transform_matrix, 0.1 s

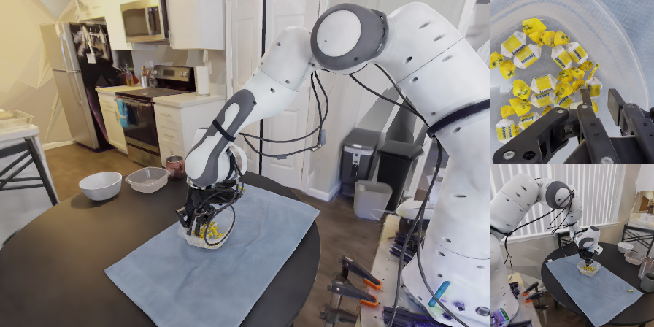R 638 144 39, 8 23 -97, 35 91 25, 23. Camera 128 581 568, 52 -75 -40, -82 -57 0
matrix: -0.935 0.345 0.082 0.638 0.355 0.905 0.233 0.144 0.007 0.247 -0.969 0.039; gripper: 0.023

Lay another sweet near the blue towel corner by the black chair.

matrix: -0.934 0.347 0.082 0.638 0.356 0.906 0.230 0.146 0.006 0.244 -0.970 0.024; gripper: 0.024
